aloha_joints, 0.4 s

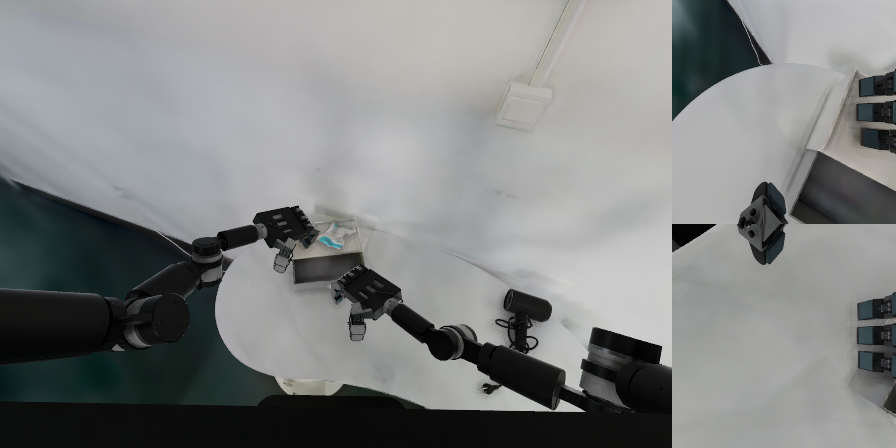R joints 120 -70 -151 -45 78 -13 -36, 422 -66 62, -31 -12 -94, -95 1 31, 114, tips -112 -40 144, -161 -173 131, -137 -196 130, -109 -214 123. L joints -116 -94 67 -34 114 -29 -56, 610 156 111, -15 40 -90, 97 -13 -22, 114, tips -111 42 144, -159 171 124, -135 195 128, -108 214 121. Torso joints 190. Base. Camera 42 0 955, 64 0 -77, 1 -100 2
[-2.024, -1.648, 1.163, -0.597, 1.981, -0.513, -0.975, 1.00, -0.111, 0.042, 0.144, -0.159, 0.171, 0.124, -0.135, 0.195, 0.128, -0.108, 0.214, 0.121, 2.087, -1.227, -2.643, -0.788, 1.367, -0.220, -0.637, 1.00, -0.112, -0.040, 0.144, -0.161, -0.173, 0.131, -0.137, -0.196, 0.130, -0.109, -0.214, 0.123, 0.190, 0.000, 0.000, 0.000]

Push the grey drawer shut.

[-2.024, -1.648, 1.163, -0.597, 1.981, -0.513, -0.975, 1.00, -0.111, 0.042, 0.144, -0.159, 0.171, 0.124, -0.134, 0.194, 0.129, -0.107, 0.213, 0.121, 2.154, -1.242, -2.688, -0.723, 1.303, -0.208, -0.524, 1.00, -0.112, -0.040, 0.144, -0.161, -0.173, 0.131, -0.137, -0.196, 0.130, -0.109, -0.214, 0.123, 0.190, 0.000, 0.000, 0.000]
